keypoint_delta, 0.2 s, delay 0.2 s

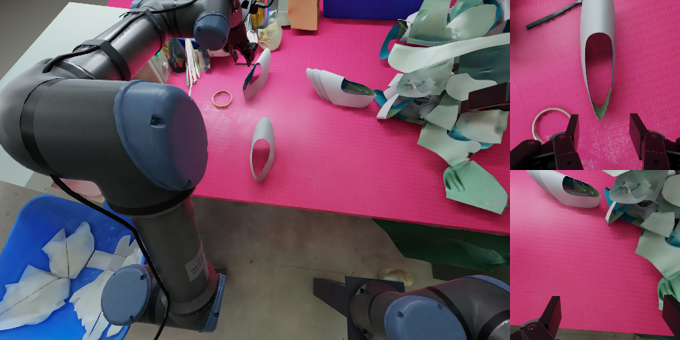R 384 337 248, 4 89 46, 100 -1 -6, 87. L -78 572 658, 9 98 19, 89 0 -46, 48. Camera 764, -6 92 39, 100 6 0

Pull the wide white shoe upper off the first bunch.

L511582523469503430460504433
